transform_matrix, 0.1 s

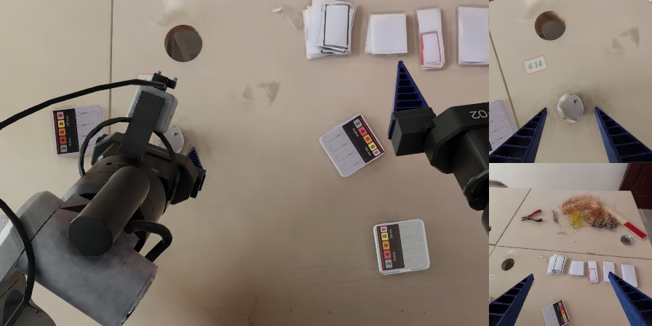R 442 -212 246, 82 13 -56, 15 -99 -2, 103. L 385 85 29, 47 -16 -87, -33 -95 0, 67. Camera 320 -14 721, 6 -1 -100, 1 -100 1
right matrix: 0.559 0.148 0.816 0.442 0.067 -0.989 0.134 -0.212 0.827 -0.020 -0.562 0.246; gripper: 0.103
left matrix: 0.819 -0.326 0.473 0.385 -0.284 -0.945 -0.159 0.085 0.499 -0.004 -0.867 0.029; gripper: 0.067

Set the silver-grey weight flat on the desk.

left matrix: 0.820 -0.325 0.471 0.390 -0.284 -0.946 -0.158 0.085 0.497 -0.004 -0.868 0.019; gripper: 0.066
